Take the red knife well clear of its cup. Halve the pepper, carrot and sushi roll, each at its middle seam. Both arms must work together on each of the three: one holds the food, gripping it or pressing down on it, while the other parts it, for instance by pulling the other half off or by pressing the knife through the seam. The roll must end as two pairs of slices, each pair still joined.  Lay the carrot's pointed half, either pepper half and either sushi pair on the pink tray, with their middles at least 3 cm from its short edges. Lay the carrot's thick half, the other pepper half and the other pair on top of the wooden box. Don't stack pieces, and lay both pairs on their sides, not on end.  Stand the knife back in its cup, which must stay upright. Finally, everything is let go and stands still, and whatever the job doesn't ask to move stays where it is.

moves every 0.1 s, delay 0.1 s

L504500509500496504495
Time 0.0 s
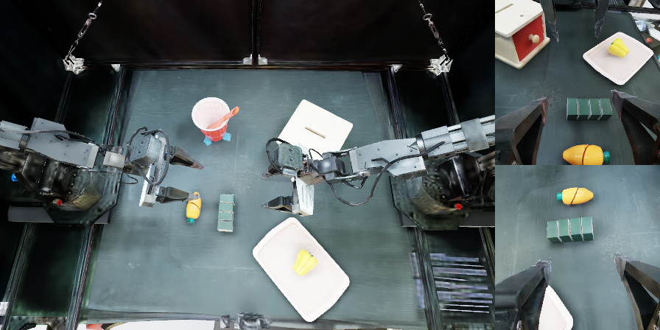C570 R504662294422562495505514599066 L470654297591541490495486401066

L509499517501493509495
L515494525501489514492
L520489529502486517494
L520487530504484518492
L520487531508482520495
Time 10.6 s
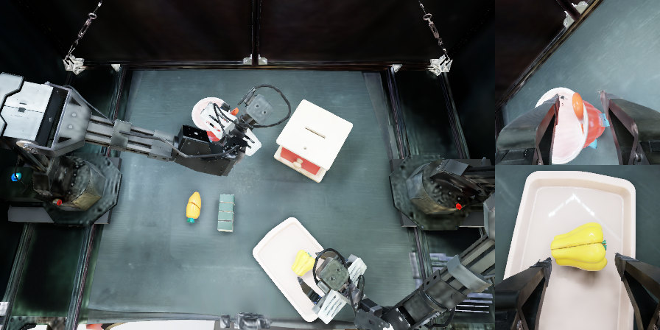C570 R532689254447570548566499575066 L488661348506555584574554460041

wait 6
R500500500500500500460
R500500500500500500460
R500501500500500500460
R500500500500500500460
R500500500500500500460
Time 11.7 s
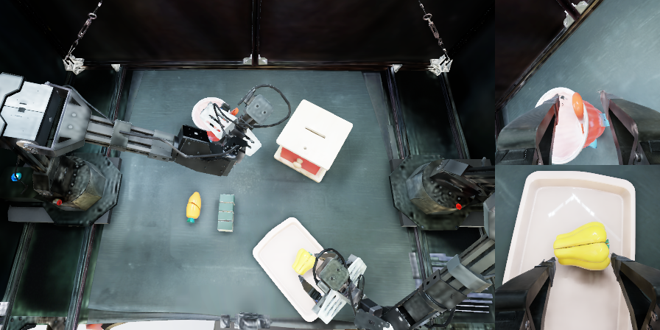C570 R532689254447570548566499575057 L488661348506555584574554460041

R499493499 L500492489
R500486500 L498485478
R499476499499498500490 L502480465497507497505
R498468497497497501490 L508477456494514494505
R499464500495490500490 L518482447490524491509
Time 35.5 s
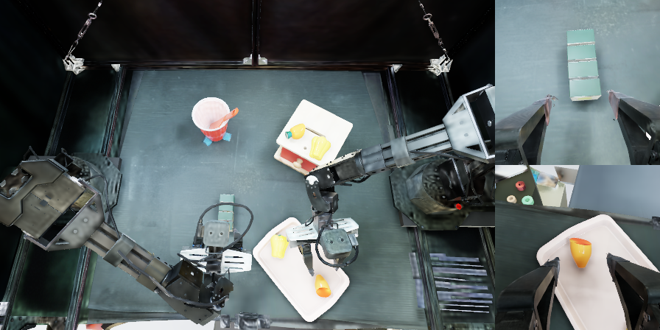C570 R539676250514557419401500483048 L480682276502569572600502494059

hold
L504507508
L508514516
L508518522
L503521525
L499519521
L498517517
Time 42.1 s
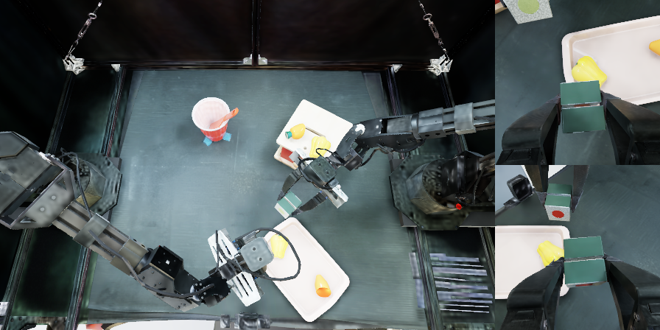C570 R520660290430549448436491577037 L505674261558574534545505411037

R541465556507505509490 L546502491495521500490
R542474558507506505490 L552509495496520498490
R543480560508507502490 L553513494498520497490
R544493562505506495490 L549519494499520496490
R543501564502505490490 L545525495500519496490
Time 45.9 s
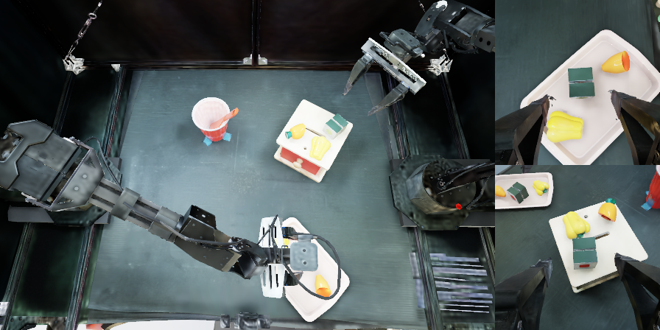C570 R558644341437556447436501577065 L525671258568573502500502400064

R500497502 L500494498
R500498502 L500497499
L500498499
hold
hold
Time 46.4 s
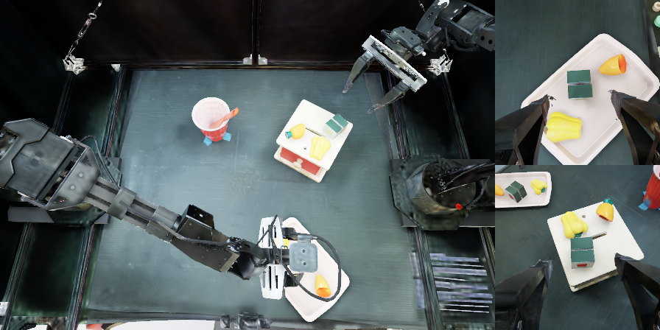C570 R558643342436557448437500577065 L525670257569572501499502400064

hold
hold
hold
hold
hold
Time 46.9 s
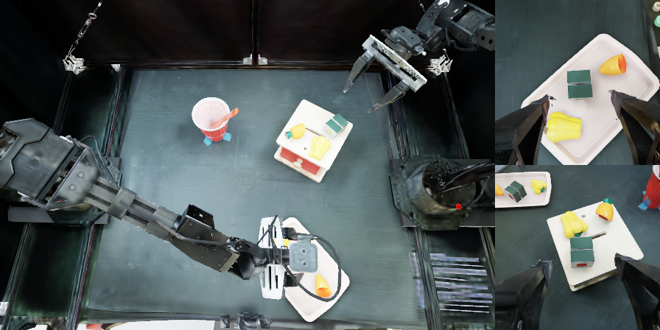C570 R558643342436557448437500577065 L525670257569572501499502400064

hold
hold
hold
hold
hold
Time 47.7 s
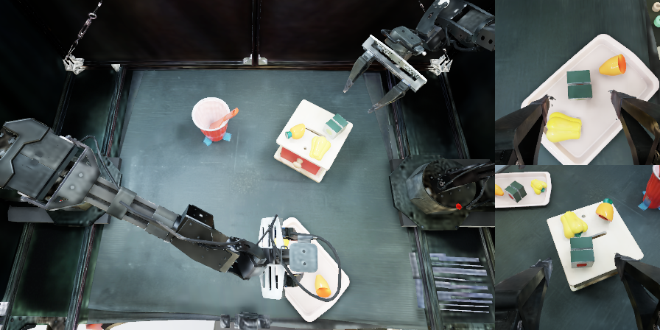C570 R558643342436557448437500577065 L525670257569572501499502400064

done
